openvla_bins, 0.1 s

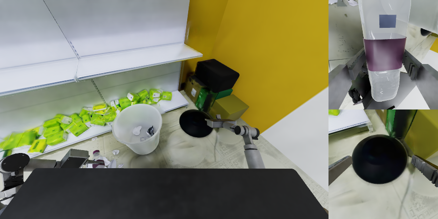R 392 82 859, -1 -9 100, 100 -2 1, 92. L -375 322 593, 54 42 73, 64 -77 -3, 47. Base. Camera 1023, 0 -66 -75

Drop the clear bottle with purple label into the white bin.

128 128 128 128 128 128 255 128 128 128 128 128 128 13 131 131 128
